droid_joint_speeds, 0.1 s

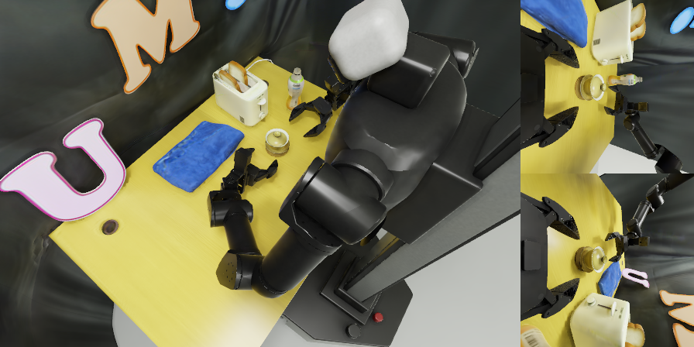R joints 7 -42 16 -69 -27 -32 63, 335 -229 57, 33 89 -31, 94 -35 0, 92. L joints -16 29 -47 -80 16 -8 -44, 357 -65 58, 8 -95 -31, -100 -9 0, 91. Camera -25 477 1010, 31 -41 -86, -80 -60 0

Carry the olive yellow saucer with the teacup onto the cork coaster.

done
